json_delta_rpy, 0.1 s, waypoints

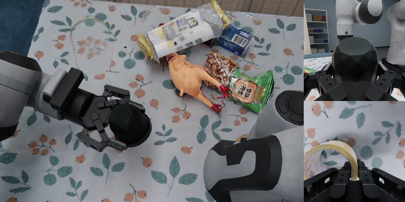R 357 -272 49, -1 0 -100, -99 17 1, 11. L 406 -6 153, -34 -94 0, -94 34 0, 82. Camera 87 -67 886, 47 3 -88, 6 -100 0

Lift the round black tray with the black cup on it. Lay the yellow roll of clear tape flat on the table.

{"right": {"position": {"x": 0.0, "y": 0.0, "z": -14.0}, "rotation": {"roll": 0.0, "pitch": -0.4, "yaw": -0.5}, "grip": 0.00}, "left": {"position": {"x": -1.1, "y": 0.7, "z": -0.5}, "rotation": {"roll": 0.1, "pitch": 0.0, "yaw": 0.0}, "grip": 0.49}}
